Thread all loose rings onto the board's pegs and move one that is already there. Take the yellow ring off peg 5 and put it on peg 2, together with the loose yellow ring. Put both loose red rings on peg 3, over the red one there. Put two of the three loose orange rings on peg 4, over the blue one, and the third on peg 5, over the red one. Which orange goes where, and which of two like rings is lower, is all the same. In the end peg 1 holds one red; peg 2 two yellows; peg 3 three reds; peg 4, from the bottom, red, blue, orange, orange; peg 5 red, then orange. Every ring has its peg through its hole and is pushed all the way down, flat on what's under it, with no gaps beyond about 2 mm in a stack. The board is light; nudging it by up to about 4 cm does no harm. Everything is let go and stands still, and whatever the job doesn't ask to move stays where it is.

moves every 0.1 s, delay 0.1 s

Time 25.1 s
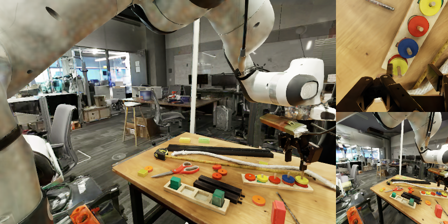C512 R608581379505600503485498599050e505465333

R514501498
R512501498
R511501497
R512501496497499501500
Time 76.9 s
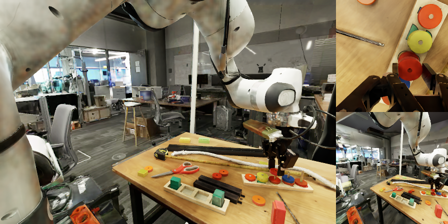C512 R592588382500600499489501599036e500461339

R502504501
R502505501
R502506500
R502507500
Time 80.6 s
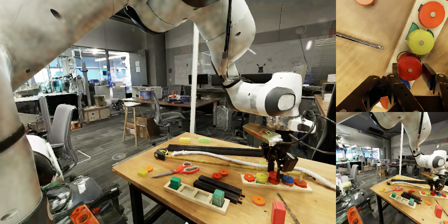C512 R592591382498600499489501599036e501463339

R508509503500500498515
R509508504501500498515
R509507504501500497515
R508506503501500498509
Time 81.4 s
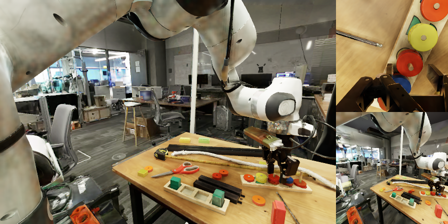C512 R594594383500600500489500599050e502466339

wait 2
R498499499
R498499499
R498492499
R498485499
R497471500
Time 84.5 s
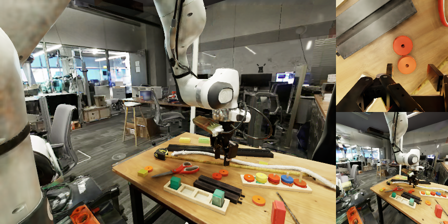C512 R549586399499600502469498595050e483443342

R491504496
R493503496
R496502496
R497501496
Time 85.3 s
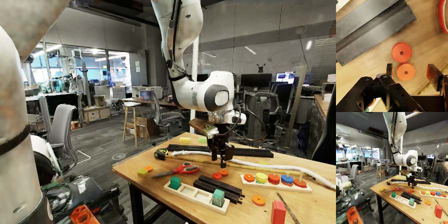C512 R547588399500600500469500595050e482443343

R501497498
R501497498
R500497499
R499498500
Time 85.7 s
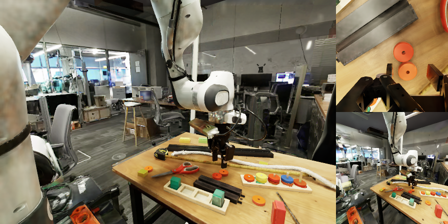C512 R547588398500600500469500595050e482443343

hold
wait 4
R499507498
R498513497
R497520497
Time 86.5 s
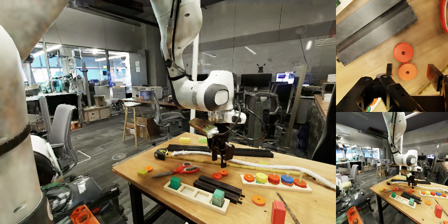C512 R546588398500600500469500595050e482443343

R498524498
R499525499
R500522501
R501519502
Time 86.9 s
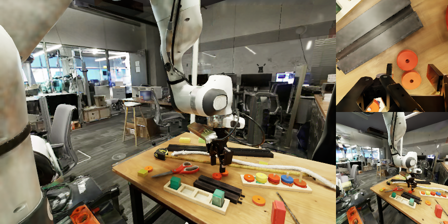C512 R545592396500600499469501595050e483444344

R501517503
R501515503
R501516503
R500516503
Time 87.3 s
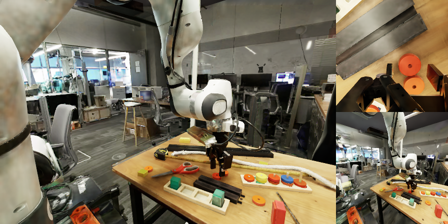C512 R545595395500600499469501595050e483446345

R500516503
R501513504
R501511504
R501508505
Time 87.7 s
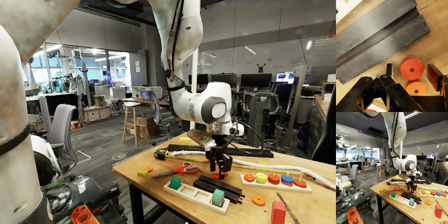C512 R544597395500600499469501595050e484447345

R502507505
R502507505
R502507505
R501507505
R501506505
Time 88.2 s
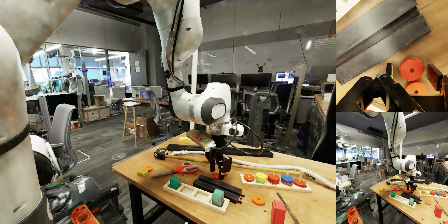C512 R544598395501600499469501595050e484447346

R502503504
R503501503
R503500502
hold
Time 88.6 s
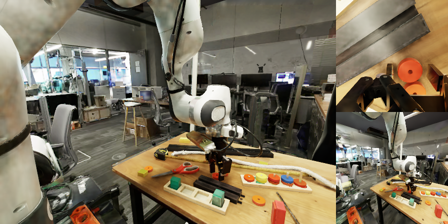C512 R545599396501600500469500595050e485449346

hold
hold
R498499499
R498499499
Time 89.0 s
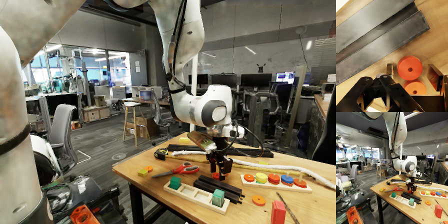C512 R545599396501600500469500595050e485449346

R498499499
R499499499
R499499498
R499499498
R499499498
R499499498500500501460
R499499498500500501460
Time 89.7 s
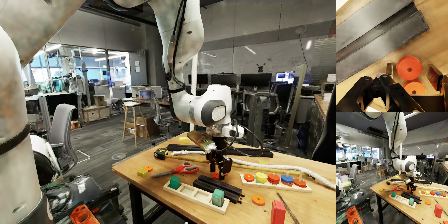C512 R545599396500600500469500595049e485449346

R499499499500500501460
R498499499500500501462
R498499499500500500465
R498499499499500500465
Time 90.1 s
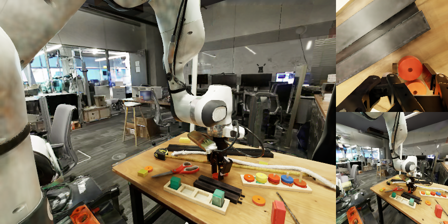C512 R545599396500600501469500595036e486449346

R498499500499500500465
hold
hold
hold
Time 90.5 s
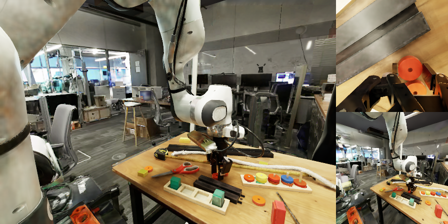C512 R545599396500600500469500595036e485449346

hold
R497495497
R495491495
R494485492
R493480490
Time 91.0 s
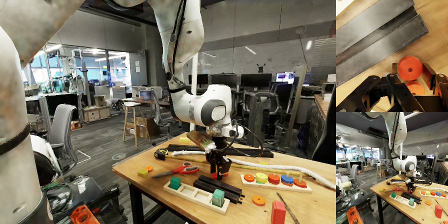C512 R544598396499600500469500595036e484447345

R495463491500502499490
R497448492500504499490
R507445492500505499490
R516449491500506499490
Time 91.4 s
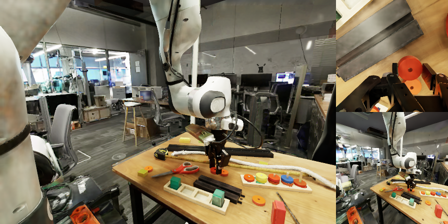C512 R543588395499600500470499595036e481442342

R529465488500506499490
R539480486499506499490
R544491488500506500490
R550498490500506500490
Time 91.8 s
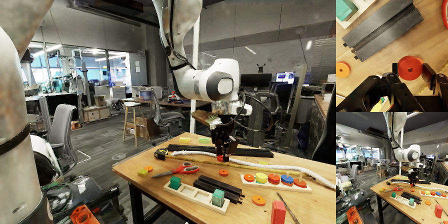C512 R551578391499600500475500597036e480437337

R554503492500506500490
R554507494500505500490
R555509496500504500490
R556509496500504500490
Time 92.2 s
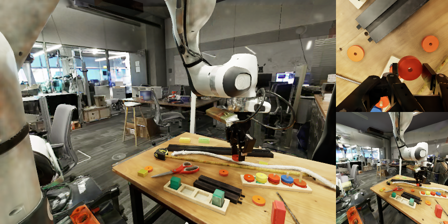C512 R563576387499600500481500598036e484440336

R555509497501504499490
R556509497501504499490
R553509497501504500490
R542509498
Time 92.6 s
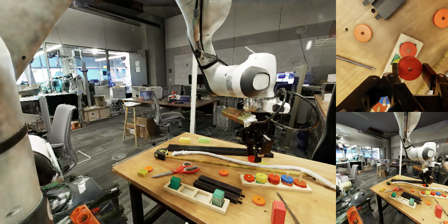C512 R575576385500600500485500599036e489445337

R539510499500502500490
R535511500500502499490
R533511500
R530510500501502499490
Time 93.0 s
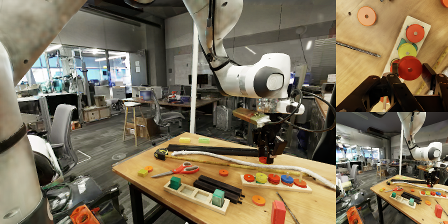C512 R584577384499600499488501599036e494450337

R525509499
R521511499
R518513500
R517514500
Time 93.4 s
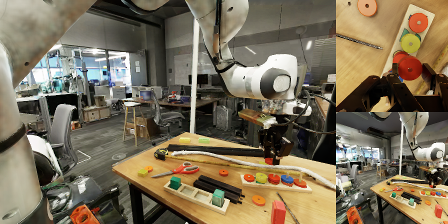C512 R588578383500600500489500599036e496453337

R516515500
R516515500
R515514499
R514511500
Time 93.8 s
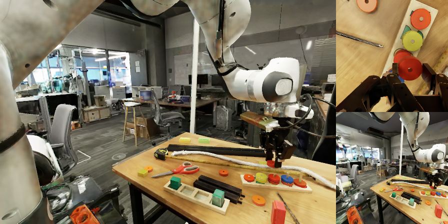C512 R590581383500600500489500599036e497455337

R512509500
R511507501
R510506500
R510506500
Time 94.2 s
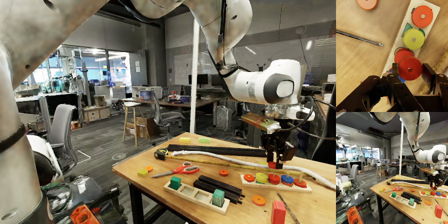C512 R591581383500600500489500599036e498457338

R509506500
R508506500
R506505500
R503503500
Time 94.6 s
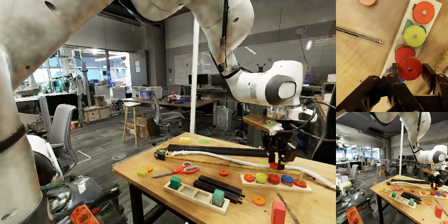C512 R592582383500600500489500599036e499458338

R501500501
hold
R499498500
R499499500
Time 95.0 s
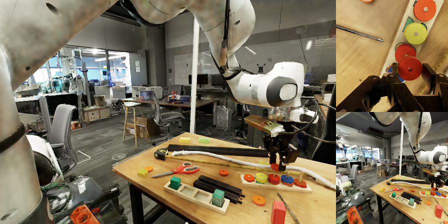C512 R593583383500600500489500599036e500459338

R498499500
R498499500
R498499500
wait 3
R496500498
R494502497
R494505497
R494507497
R496509498
R497510499
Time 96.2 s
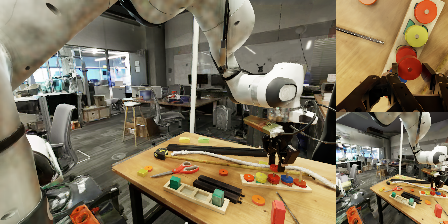C512 R592584382499600500489500599036e500459338

R499509500
R500509501
R501509502
R502508502
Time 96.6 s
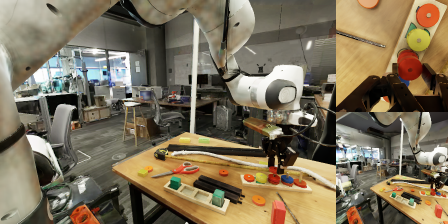C512 R591586382498600499489500599036e500459338

R502507502
R503506502
R503505503
R503505503
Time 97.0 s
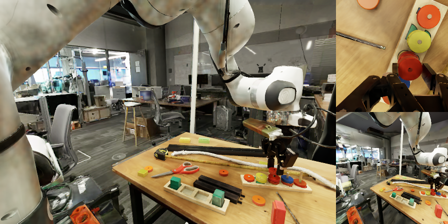C512 R591586381498600499489500599036e500460338

R503505503
R502504502
R501503501
R501503500
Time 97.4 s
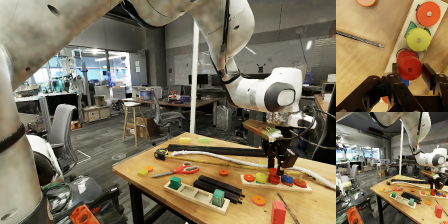C512 R592588382500600500489500599036e500460338

R500504500
R500504500
R500505500
R500505500
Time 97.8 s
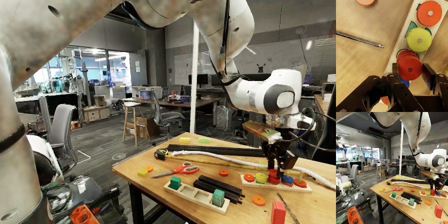C512 R592589382500600500489500599036e500461338

R500504500
R500502500
hold
hold
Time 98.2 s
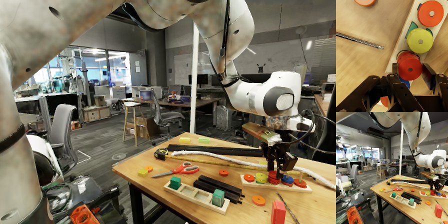C512 R592590382500600500489500599036e500461339

hold
R502502500
R503505500
R503505500500500501516
R503504500500500500516
R504496501500500500516
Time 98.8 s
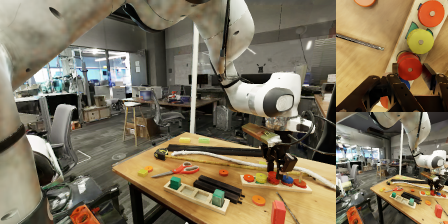C512 R591591382500600500489500599041e501462339

R504488501500500500511
R502476502500500500506
R499465502
R487463506
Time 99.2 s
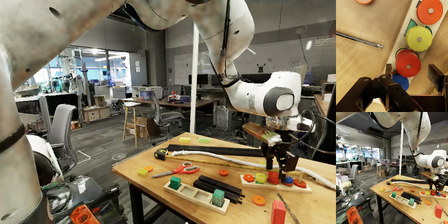C512 R593588383501600501489499599055e500460339

R473465510
R459475513498502503500
R449483515498503503500
R450489513498503502500
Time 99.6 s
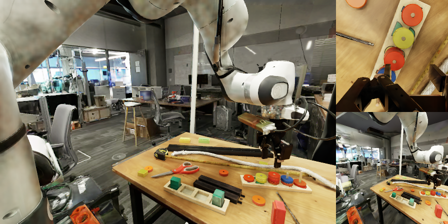C512 R588582388502600502488498599055e497456339

R451491513498503501500
R453492512498504501500
R457492511498504500500
R458494511498504500500
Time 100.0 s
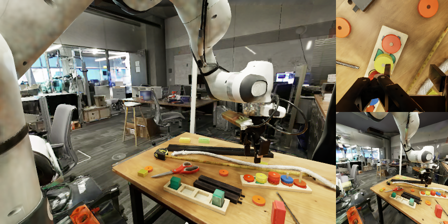C512 R575581395499600501489499599055e491451342

R460496510499503499500
R470496505499503499500
R474499503499503499500
R477501502499503500500
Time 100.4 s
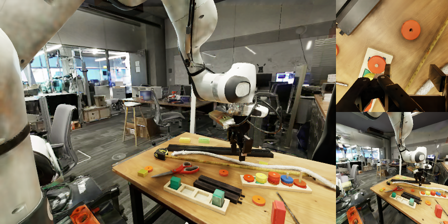C512 R564582401500600501490499599055e486448344

R479502502499503500500
R482501502
R485502502
R488502501
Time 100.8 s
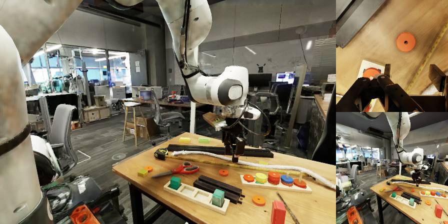C512 R559585402499600501491499600055e485448345

R490502500
R491503500
R492504501
R493505501
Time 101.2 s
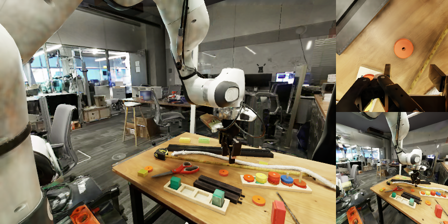C512 R557586403499600501491499600055e484448346

R494505502
R496504501
R497502501
hold
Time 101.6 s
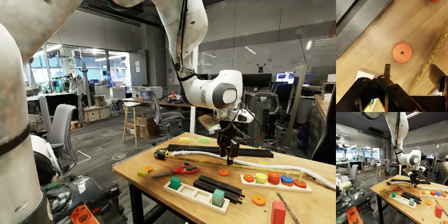C512 R555587403499600501491499600055e484448346

hold
hold
R498506499499502499495
R497513497499502499495
R497519496
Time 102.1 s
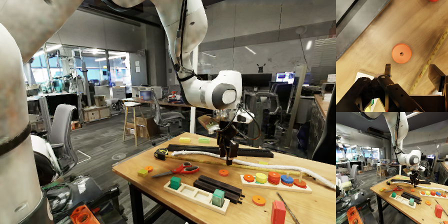C512 R555588404499600501492499600052e484448347

R497522496
R498521496
R499515498
R499512499
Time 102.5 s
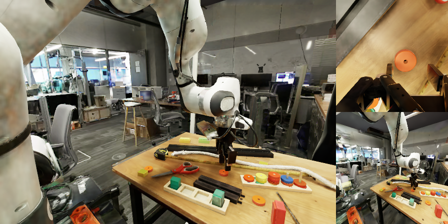C512 R554594402500600500493500600050e485451348

R499509499
R499508499
R499508499
R499509499
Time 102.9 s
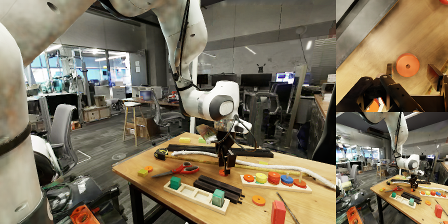C512 R553597402500600500492500600050e486452349

R499509499
R499506499
R500504499
hold
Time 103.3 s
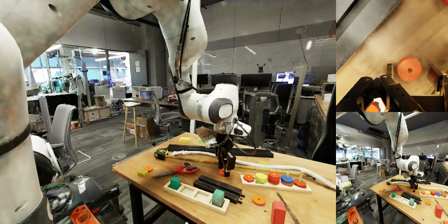C512 R553599401500600500492500600050e486454349

hold
hold
hold
R500500500500501500460
R500500500500500500460
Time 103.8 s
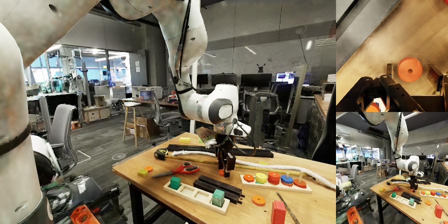C512 R553599401500600500493500600048e486454349

R500500500500500500460
R500500500500500500462
R500500500500500500465
R500500500500500500465
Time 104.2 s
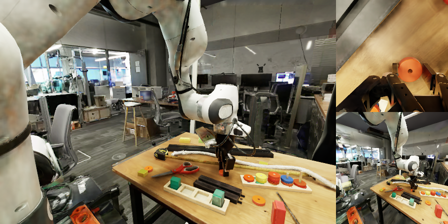C512 R553599401500600500493500600036e486453349

R500500500500500500465
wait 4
R497495497
R495491494
R492484492
R491477491
R492457492
R493440493
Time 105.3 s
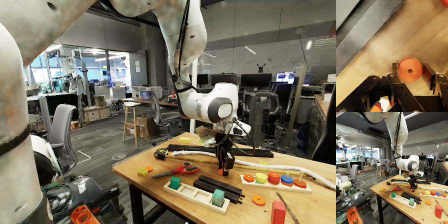C512 R552596401501600501493499600036e485450347

R501437490
R508440485
R520455479
R529471475498499502490
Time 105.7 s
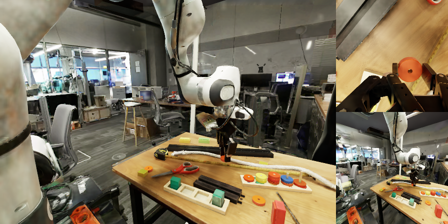C512 R556580400502600502494498600036e482443343

R537485474498499502490
R542493476498498502490
R544496480498497502490
R546499483498497502490
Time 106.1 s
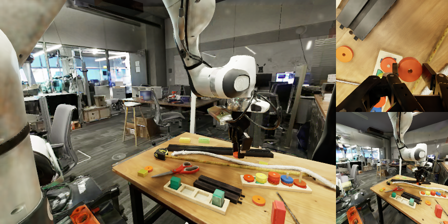C512 R565576393502600502495498600036e484442339

R548501485498497502490
R548502486498497502490
R549502487498497502490
R549502487498497502490
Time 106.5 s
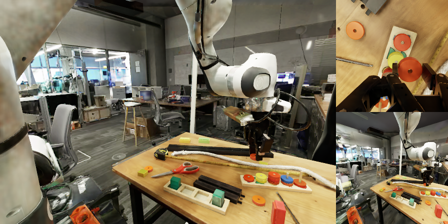C512 R578576387502600502495499600036e490446337

R547502488498497502490
R535501493499497502490
R530502494499497503490
R525503496499497503490
